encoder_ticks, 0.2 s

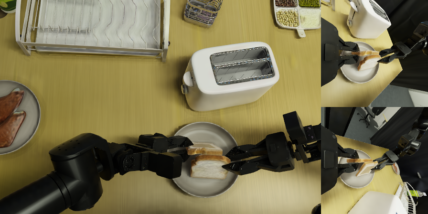R joints -26 -60 65 -117 -43 22 35, 234 -25 85, -12 83 -55, 93 -9 -35, 12. L joints -17 67 -63 -118 4 2 -22, 280 66 64, 16 -77 -62, -94 8 -34, 8. Camera 152 211 927, 27 -8 -96, -3 -100 7
1755,1370,2787,715,1559,2296,2444,12,1850,2806,1327,708,2093,2069,1796,8

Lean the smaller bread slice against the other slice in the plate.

1756,1370,2787,717,1560,2295,2444,26,1849,2803,1327,712,2096,2069,1792,28
